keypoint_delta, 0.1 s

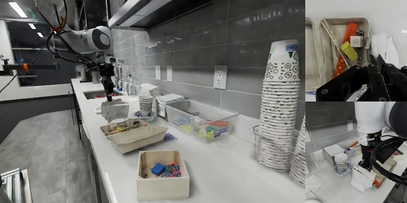R -227 172 789, 3 99 -14, -46 14 88, 8. Camera 341, -1 24 97, 100 3 0

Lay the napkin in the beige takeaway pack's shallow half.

R523494444497504523504499509
